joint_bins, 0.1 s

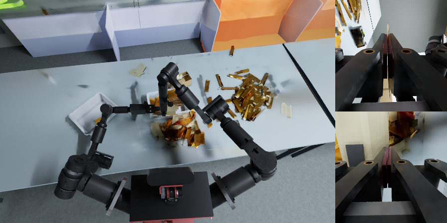R joints -7 95 79 -57 31 127 142, 428 12 274, 1 0 -100, -100 0 -1, 1. L joints 50 94 -99 -78 -89 70 -15, 476 10 261, -1 -100 -1, -13 -1 99, 1. Camera -120 15 1313, 48 -2 -88, -5 -100 0

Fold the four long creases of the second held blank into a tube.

129 128 129 130 128 128 127 40 128 128 128 128 128 128 128 0
